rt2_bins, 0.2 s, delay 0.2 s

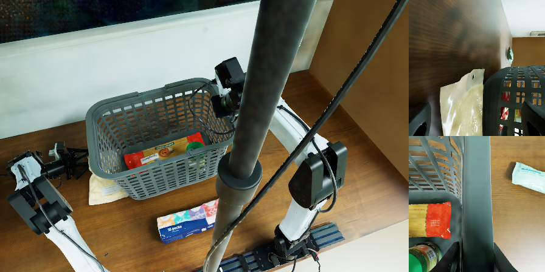R 424 -186 258, 57 0 -82, 1 -100 0, 24. L 520 315 44, 37 -87 -32, 4 -32 94, 74. Camera -110 53 886, 57 -18 -80, -31 -95 0

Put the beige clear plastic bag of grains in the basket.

0 128 128 128 128 128 128 210 128 128 128 128 128 128 74
